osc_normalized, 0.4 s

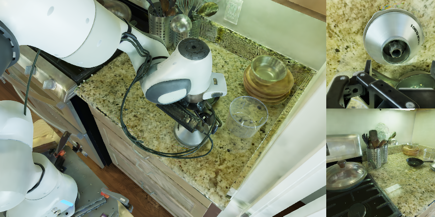R 469 -193 135, 15 0 -99, 1 100 0, 87. Camera 60 -422 852, 42 38 -83, 67 -74 0

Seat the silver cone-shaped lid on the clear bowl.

[0.001, 0.002, -0.192, 0.000, 0.000, 0.000, -0.99]
